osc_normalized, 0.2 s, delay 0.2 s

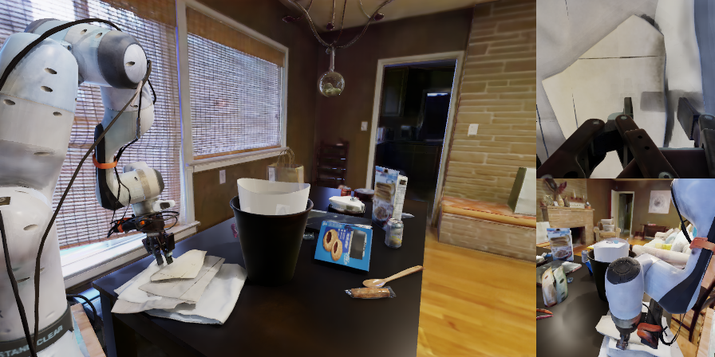R 346 223 66, 10 -31 -95, -28 90 -32, 46. Camera -2 -594 538, 71 68 -21, 69 -72 1

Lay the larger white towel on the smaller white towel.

[-0.015, 0.026, 0.239, 0.000, 0.002, -0.001, -0.02]
